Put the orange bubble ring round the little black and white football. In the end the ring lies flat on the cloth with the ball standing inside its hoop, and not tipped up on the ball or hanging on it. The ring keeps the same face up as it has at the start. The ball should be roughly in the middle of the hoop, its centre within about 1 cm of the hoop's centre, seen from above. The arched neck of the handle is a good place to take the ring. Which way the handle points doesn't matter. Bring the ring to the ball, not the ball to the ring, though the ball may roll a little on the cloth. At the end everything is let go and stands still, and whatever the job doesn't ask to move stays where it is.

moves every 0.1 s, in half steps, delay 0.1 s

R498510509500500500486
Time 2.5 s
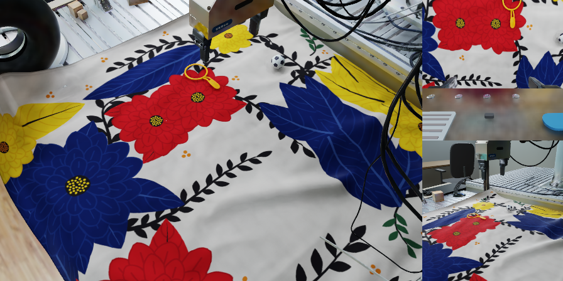C553 R511617391498600500423499436107

R496522517500500500486
R490550542500498500478
R485576563500498500486
R477610592500494498478
R470636612500492498485
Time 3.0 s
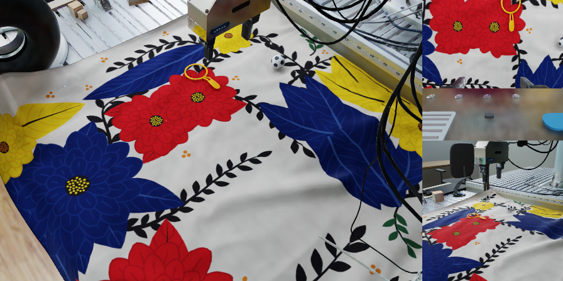C553 R510623396498600500424499436076

R467656627501490498477
R467670634501488498485
R469670627501490498477
R471666618501490498485
R478650594500494500491
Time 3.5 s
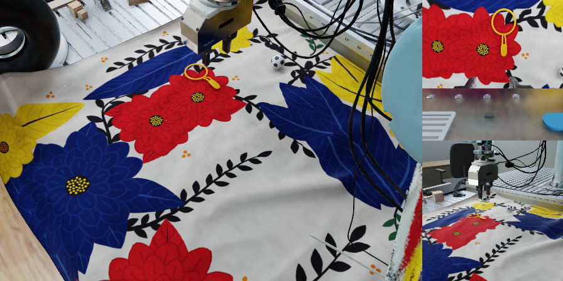C553 R505647415500600500427500432041

R482636577
R488608552
R492584533
R496556517
R498536509
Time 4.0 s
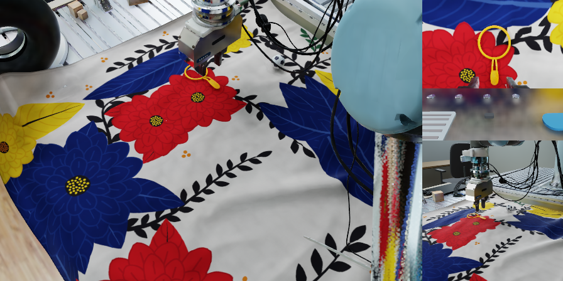C553 R502664424500600500428500430040

R499520504
R499510502
R498506500
R500504500
hold
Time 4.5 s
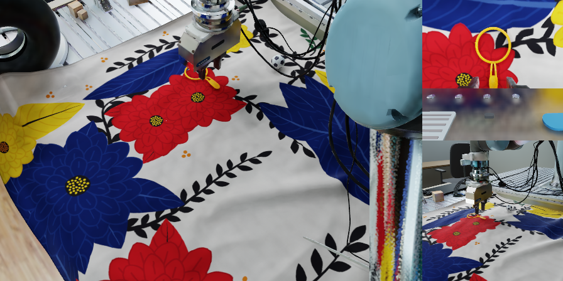C553 R502666425500600500428500430040

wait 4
R500510500
R498520500
R499528502
R499534502
R500530500
R500524500
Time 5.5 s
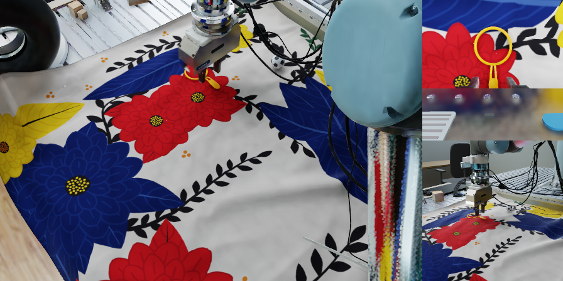C553 R502670425500600500428499430040

R500520500
R500516500
R500512500
R500506500
hold
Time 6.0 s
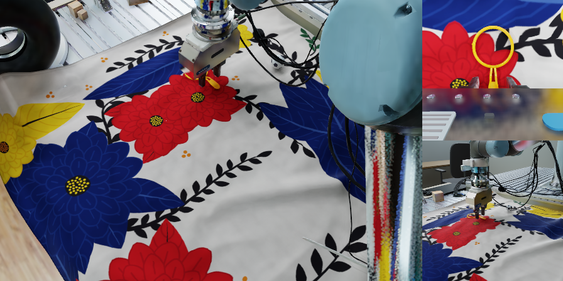C553 R502673425500600500428499430040

hold
R500500500502500500460
R500500500502500500460
R500500500500500500472
R500498500500500500489
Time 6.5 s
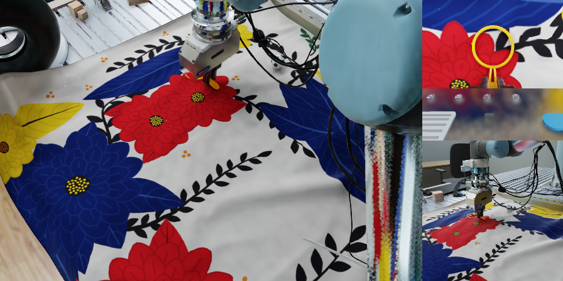C553 R502673425500600500428500430011

R500498500500500500489
R500498500500500500489
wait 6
R498486500
R498474500
R506444501
R513418501
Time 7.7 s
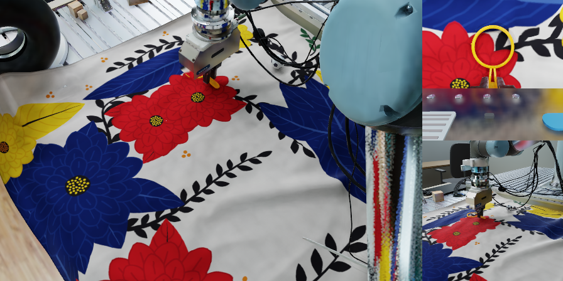C553 R502671425500600500428500430011

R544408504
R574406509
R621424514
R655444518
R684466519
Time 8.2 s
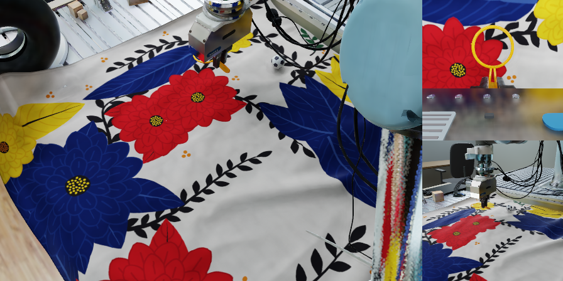C553 R510659426500600500428500430006

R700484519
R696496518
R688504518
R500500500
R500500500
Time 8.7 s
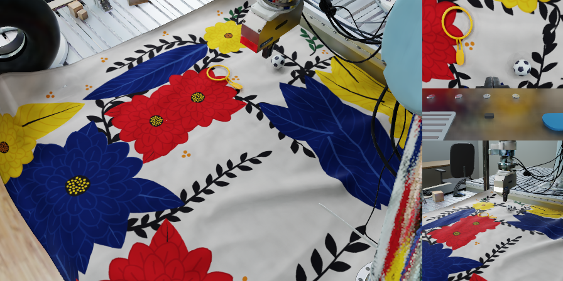C553 R538656429500600500428500430000

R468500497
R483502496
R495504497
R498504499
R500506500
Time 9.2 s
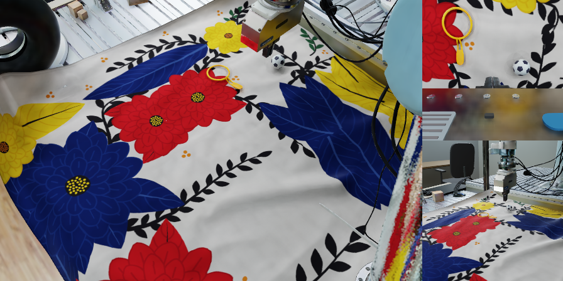C553 R536655429500600500428500430000

R500504500
R497506497502500501514
R493506496503500505510
R485508489514500513518
R477508483519500520509
R468508477530502530517
R462510472538502536511
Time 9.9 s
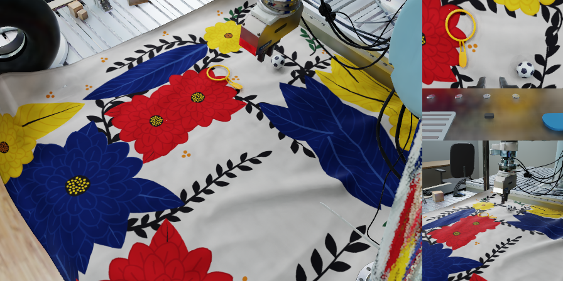C553 R534657427494600506428499430023

R455512468545502542517
R450514465550502545511
R448518463553502549507
R448522463554502551500
R451528467554502551500
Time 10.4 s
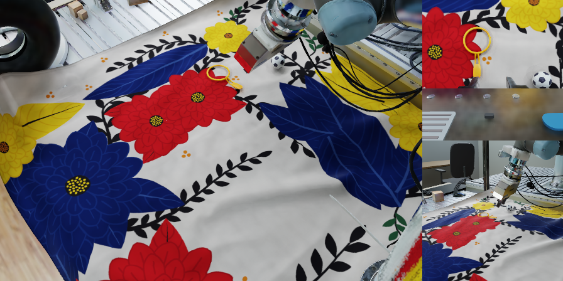C553 R526660423472591529427500431039

R456532472553502549500
R464534478548502544500
R471534482544500539500
R480530486534500531500
R485524489527500524500
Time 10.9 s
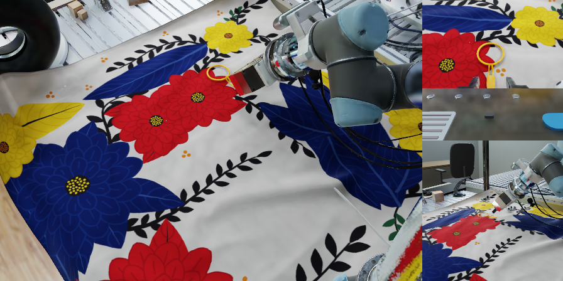C553 R520665420453572551427500432039

R492514492516500517500
R497508495511500510500
R499504496505500505500
hold
hold
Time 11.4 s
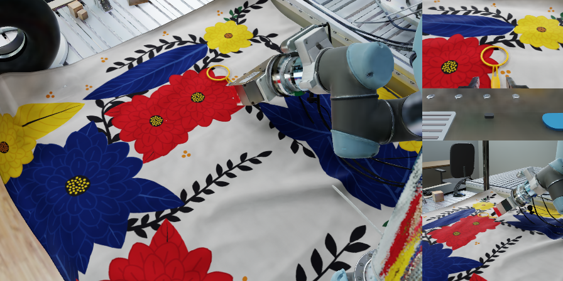C553 R519667419448565556427500432039

hold
hold
hold
hold
hold
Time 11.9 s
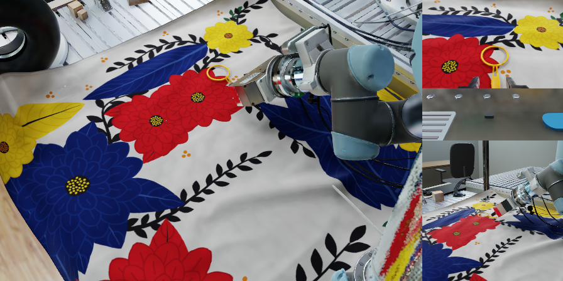C553 R519667419448565556427500432039

R499506502
R497512505
R495516505
R496518507
R495512505
R497508505
R497504503
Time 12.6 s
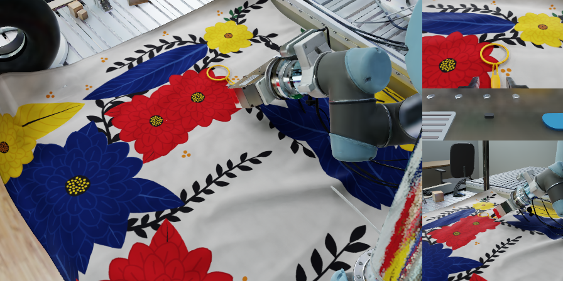C553 R519669420448565556427500432039

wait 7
R502504501
R503510503
R503512505
R503514505
R501510504
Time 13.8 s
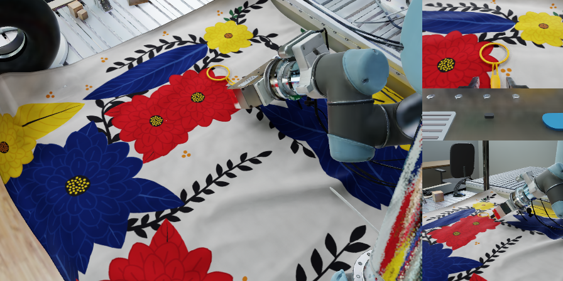C553 R519671421448565556427500432039

R501508504
R500504502500500500460
R500502502500500500460
R500502500500500500473
R500500500500500500487
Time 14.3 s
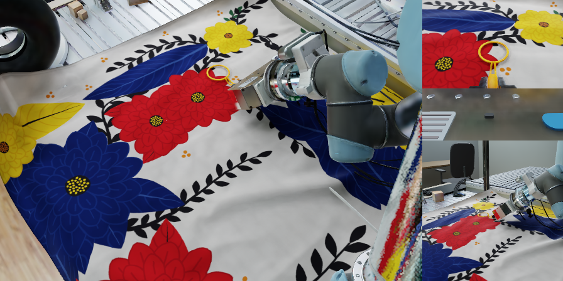C553 R519672421448565556427500432014

R500500500500500500487
R500500500500500500487
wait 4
R500496500
R500492500
R500484500
R500474500
R502466500495500495490
R502458500492500492490
R502452500484500485490
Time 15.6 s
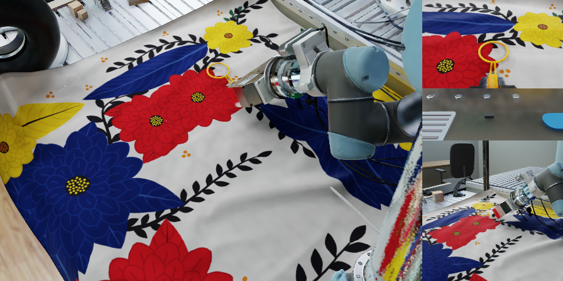C553 R519669421449566555427500432014

R501448498481500482490
R501444496473496476490
R501440496470490470490
R501438494464482463490
R502434491461476458490
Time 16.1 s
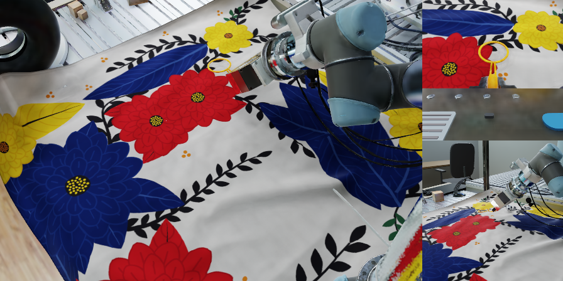C553 R519662421455576547428500431014

R503432487458468453490
R503430485456462447490
R504428481455456441490
R505430476455450435490
R506432472456444430490
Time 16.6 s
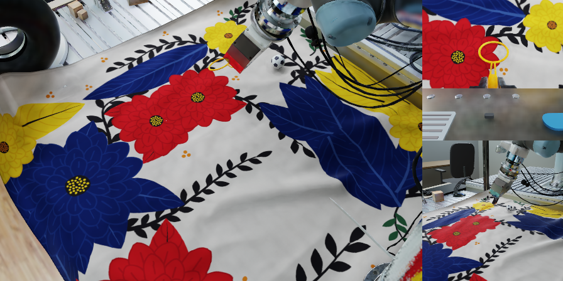C553 R519653420471593522440500420014

R507432468459440426490
R507438461464436420490
R506442455468434417490
R504454450475432414490
R504464448479430413490
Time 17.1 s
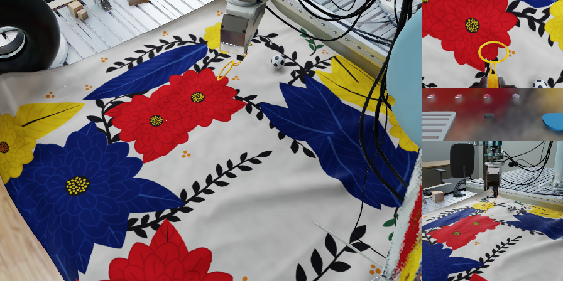C553 R520643415512599497471500404014

R502482448487430413490
R501498452493430413490
R499512461500432414490
R499522469504434417490
R497526478510438421490
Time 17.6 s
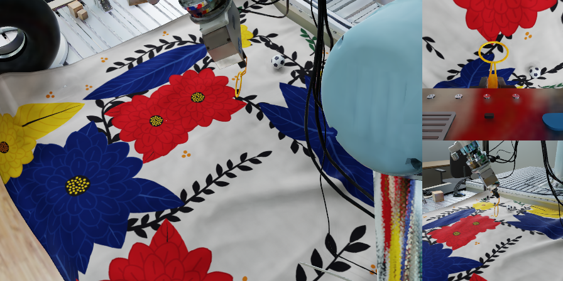C553 R521642407555583504507500400014

R498530484515440424490
R497532488518444430490
R496530493519448436490
R497528495521454443490
R497524495521460450490
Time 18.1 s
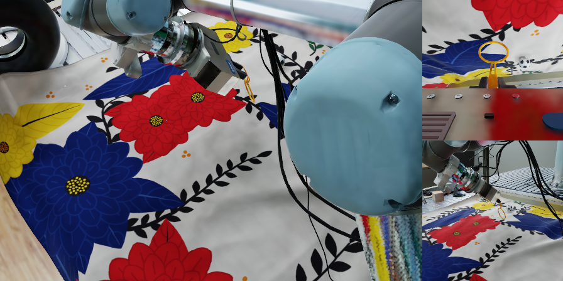C553 R521647405577557530536500407014

R497522495518470456490
R497518497518476463490
R497514497514484472490
R497510497511490479490
R500508498507494486490
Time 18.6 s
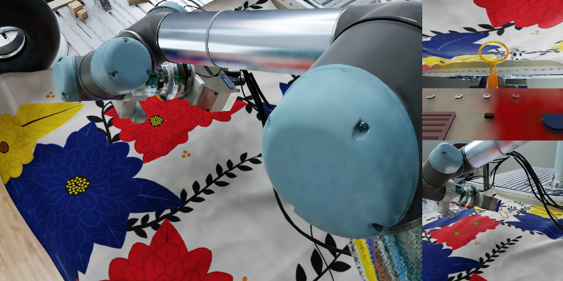C553 R520650405581538545548500412014

R500504498504498491490
hold
hold
hold
hold
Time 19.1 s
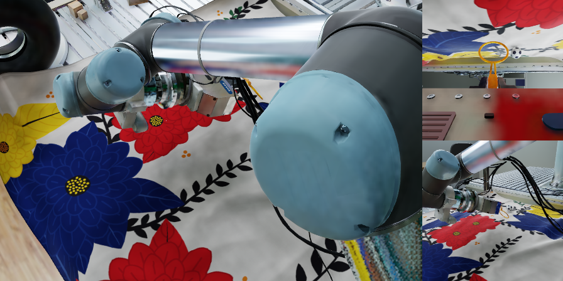C553 R520650405582534546549500413014

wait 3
R498506499
R495512497
R490520494
R488526493
R483528490
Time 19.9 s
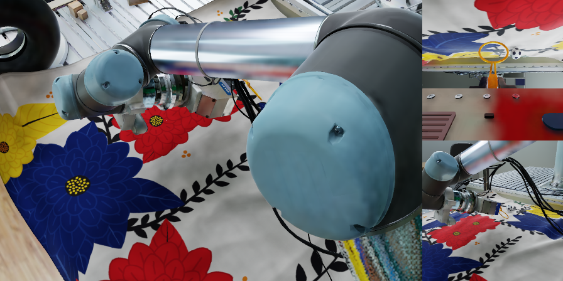C553 R519652404582533546549499413014

R478528487
R474526486
R473526484
R473528482
R473528482
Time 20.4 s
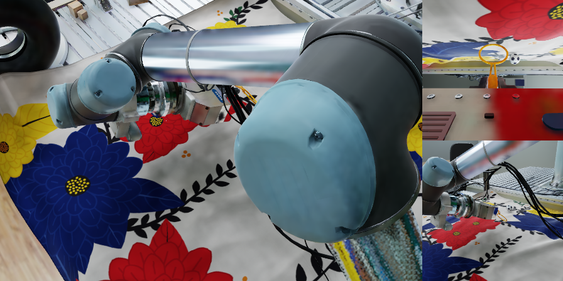C553 R516655403582533546549500413014

R480522486
R487516491
R492510494
R497506497
R500504498
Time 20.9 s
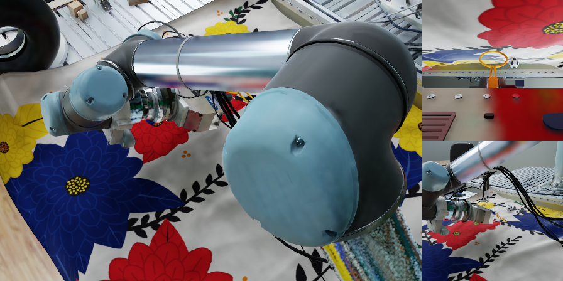C553 R513658401582533546549500413014

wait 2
R497506497
R493512496
R488518493
R486522491
R486526491
R486528491
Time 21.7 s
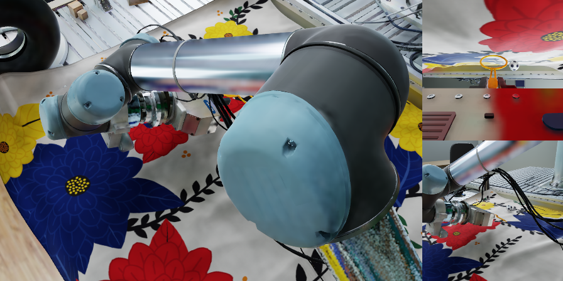C553 R512660400582534546549500413014

R488528493
R488526493
R491518496
R493512498
R496506499500498502517
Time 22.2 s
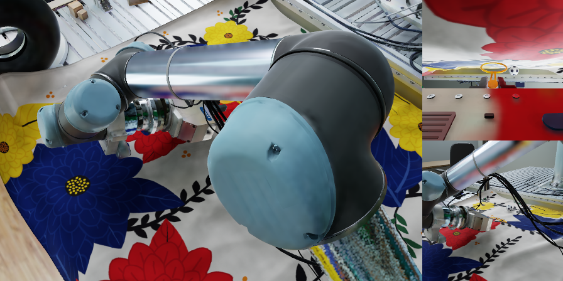C553 R510664399582534546549499413014

R498502500500498502517
R500500500500498500515
hold
R500494502
R500496502
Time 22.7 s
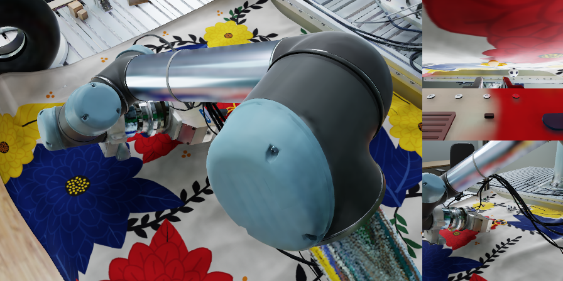C553 R510665399582534547550500413029

hold
R500498500497500505510
R500498500496500509510
R502496501488500519507
R504496501482500529500
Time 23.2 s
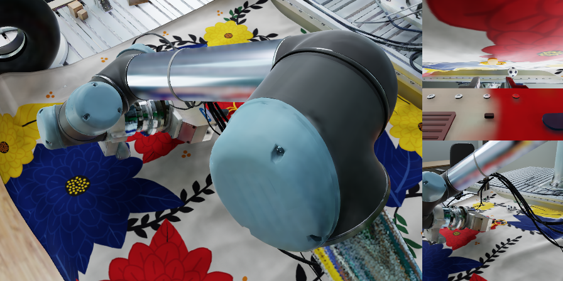C553 R510664399581536547550500413039

R505494503475500543500
R505492503470500553500
R505494505464498562500
R505494505461498569500
R503498505456496574500
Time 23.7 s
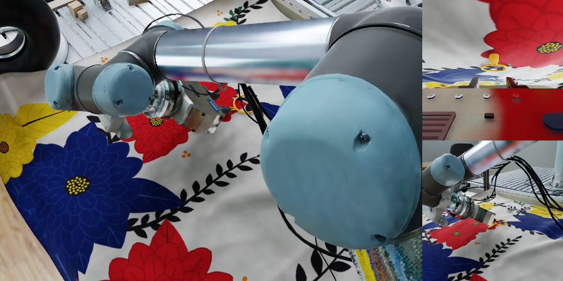C553 R511663399571558540550499413039

R501500506455496579500
R499504506454496581500
R499508506454496581500
R499510504455496579500
R499512504458496574500
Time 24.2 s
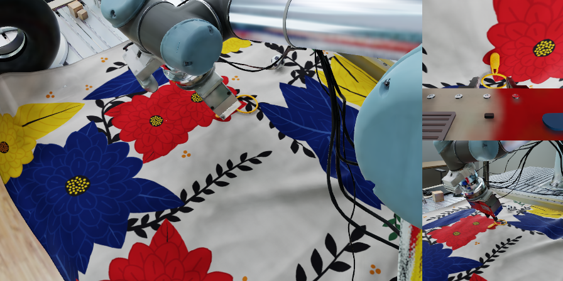C553 R513664399537591520551499414039

R497512505463496567500
R497512505467496559500
R497510505474498547500
R499510504480498536500
R499506502487500524500
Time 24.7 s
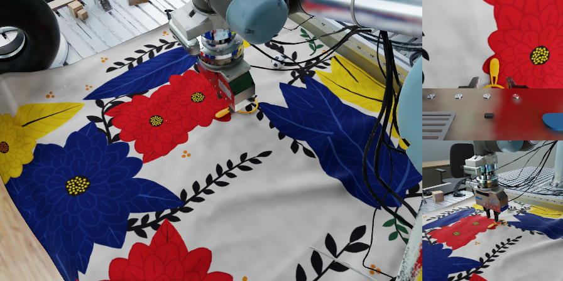C553 R513666400507600504553499415039

R499504502491500514500
R499502502496500507500
hold
hold
hold
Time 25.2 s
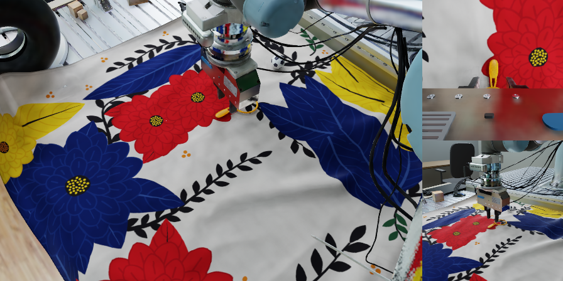C553 R512666400501600500553500415039

hold
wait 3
R502512501500502500500
R504522501500506500500
R505530503
R505538503500506500500
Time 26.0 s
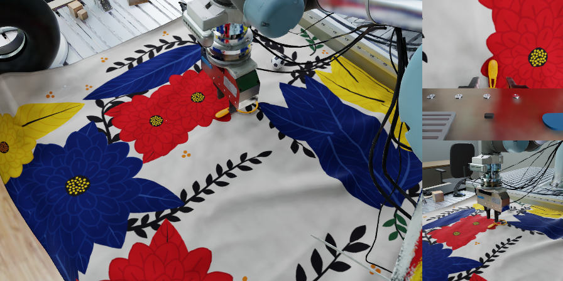C553 R513668400500600500552500415039

R505534503
R502528501
R502522501
R502518500
R502514500
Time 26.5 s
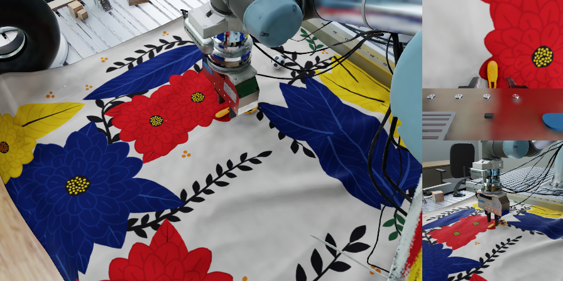C553 R513672401501600500551500414039

R502510500
R502506500
hold
R502502500500500500460
R502502500500500500461
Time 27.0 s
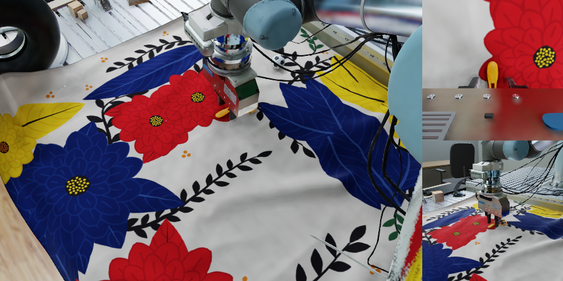C553 R513673401501600500551500414033

R500500500500500500473
R500500500500500500489
R500500500500500500489
R500500500500500500489
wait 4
R500486500
R500472500
R503442505
R507412513
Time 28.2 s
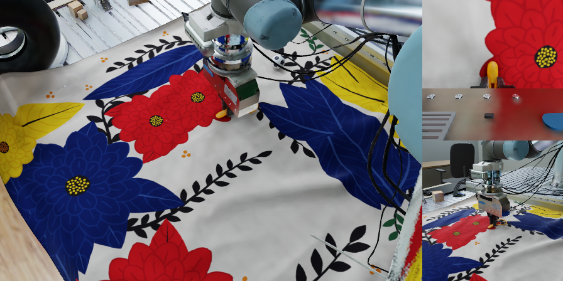C553 R513672401501600500551499414012

R524402537
R537400559
R562418596
R582438624
R592462640
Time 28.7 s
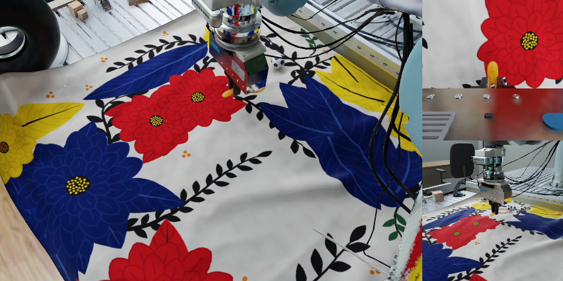C553 R519658409501600500551500414012

R598484647
R588500633
R578512617
R558522587
R542526562
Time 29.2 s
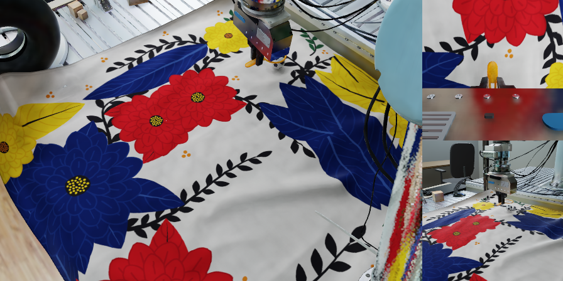C553 R531657427501600500551500414012

R524522539
R512514524
R505508513
R502502508
R499500504
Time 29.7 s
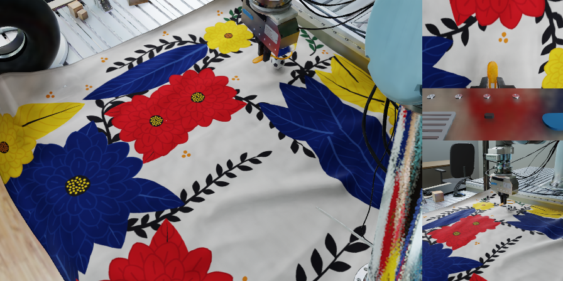C553 R535660433501600500551499414012

hold
hold
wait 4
R500514500
R500526500
R500550500
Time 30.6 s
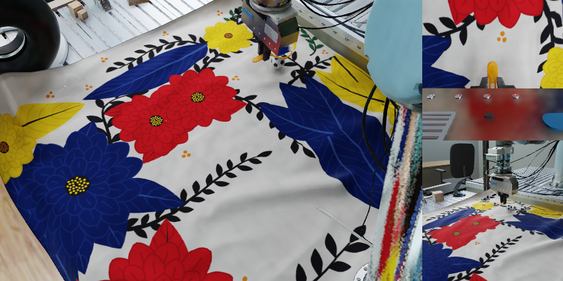C553 R535661434500600500551500414011

R500568498
R500568498
R500562498
R500550498
R500540498
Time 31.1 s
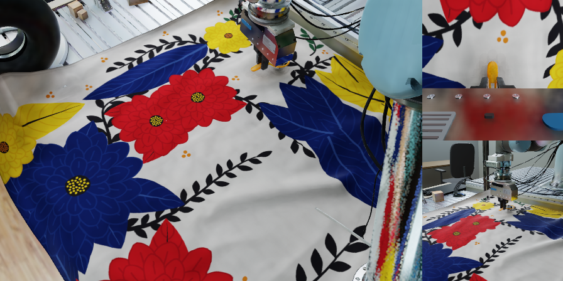C553 R535669434500600500551500414012

R501526498
R501518498
R501510498
R501506498
R501504498
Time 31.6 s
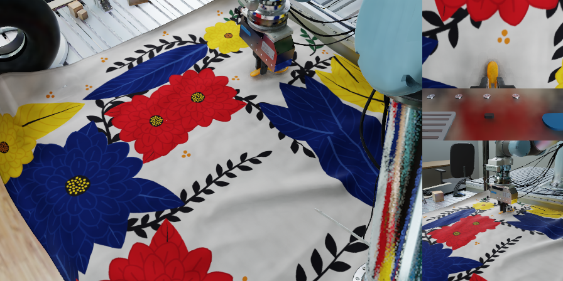C553 R535672434500600500551500414012

R501504498
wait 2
R500502500500500500517
R500500500500500500517
R500500500500500500515
hold
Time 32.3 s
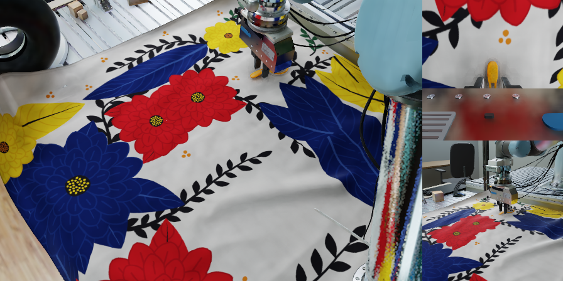C553 R535673434500600500551500414026

hold
hold
hold
R500488500500500500511
R500476500500500500511
R500444500500500500518
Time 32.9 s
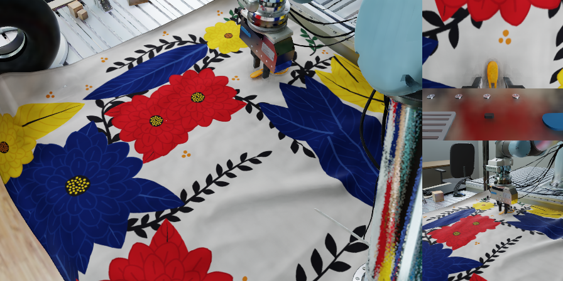C553 R535673434500600500551500414034

R499414502500500500512
R499386502500500500518
R500368502500500500512
R500370500500500500507
R500376500
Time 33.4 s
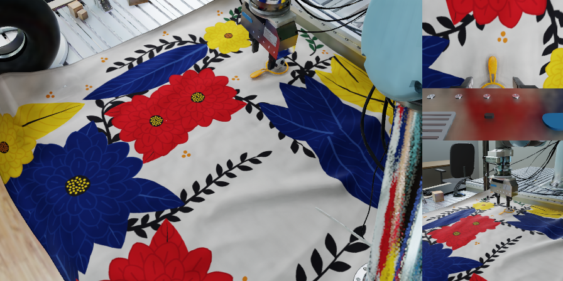C553 R535659434501600499551499414059

R500400500
R500420500
R500446500
R500466500
R500480500
